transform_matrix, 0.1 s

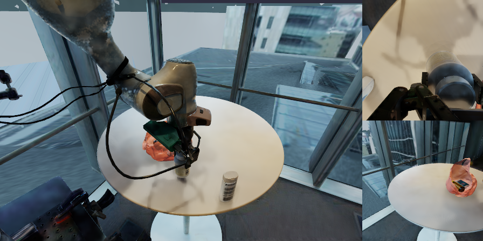R 499 -91 96, 0 0 -100, 17 99 0, 57. Camera 163 -391 548, 63 56 -53, 66 -75 -1
matrix: -0.986 0.167 0.003 0.499 0.167 0.986 -0.004 -0.091 -0.003 -0.003 -1.000 0.096; gripper: 0.057

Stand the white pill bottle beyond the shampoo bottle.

matrix: -0.992 0.129 -0.003 0.530 0.129 0.992 0.001 -0.120 0.003 0.000 -1.000 0.096; gripper: 0.017
